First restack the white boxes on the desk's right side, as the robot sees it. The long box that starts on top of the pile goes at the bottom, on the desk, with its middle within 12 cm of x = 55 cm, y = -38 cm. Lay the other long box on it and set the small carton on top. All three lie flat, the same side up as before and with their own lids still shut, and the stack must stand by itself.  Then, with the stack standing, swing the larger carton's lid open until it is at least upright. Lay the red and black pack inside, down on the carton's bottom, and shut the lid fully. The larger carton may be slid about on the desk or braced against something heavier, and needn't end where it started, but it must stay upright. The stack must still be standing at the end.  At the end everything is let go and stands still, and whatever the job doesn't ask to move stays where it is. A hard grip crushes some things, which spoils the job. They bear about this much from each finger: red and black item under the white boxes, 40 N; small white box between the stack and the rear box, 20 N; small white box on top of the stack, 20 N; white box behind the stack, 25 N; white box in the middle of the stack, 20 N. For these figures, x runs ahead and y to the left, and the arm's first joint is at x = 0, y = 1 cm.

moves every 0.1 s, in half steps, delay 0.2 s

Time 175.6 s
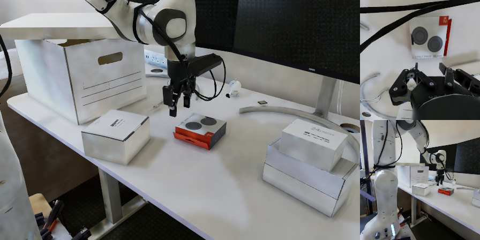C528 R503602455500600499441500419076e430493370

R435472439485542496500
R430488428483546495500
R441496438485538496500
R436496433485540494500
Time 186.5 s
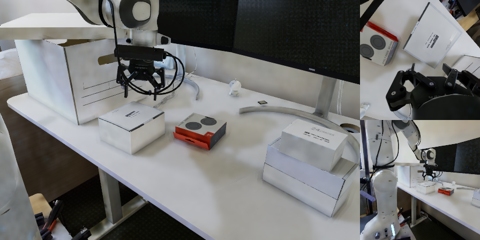C528 R471598463492599492401492507088e421492369

R496526487
R496526489
R496520489
R496518489
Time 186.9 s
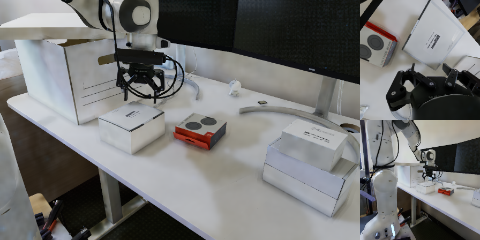C528 R471601463492599493401492507088e422492369

R498518489
R498516488
R498516486
R500516486
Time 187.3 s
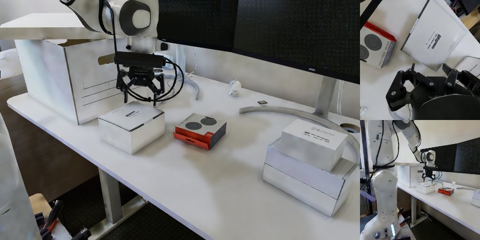C528 R471602462491599493401492507088e422492370

R502516486
R502512486
R502510486
R502510488
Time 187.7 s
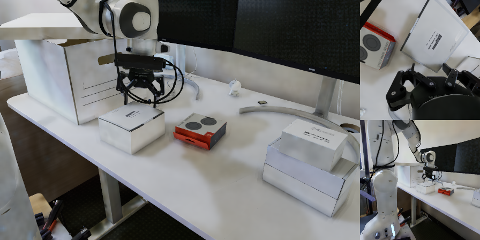C528 R471604462491599493401492507088e422492370

R502510488
R502510488
R502510488
R502510488
R502510488
R502510488
R502510488
R502510488
R502510488
R502510488
R499510482498510498500
R496510475498522498500
R495510469498530500500
R491510466498536500500
R491510468496530497500
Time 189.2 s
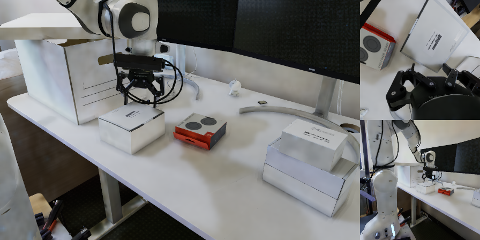C528 R471604462492599494401493510088e422492369

R493508470493524495500
R492508472491518494500
R492506472489516494500
R492506474487516492500
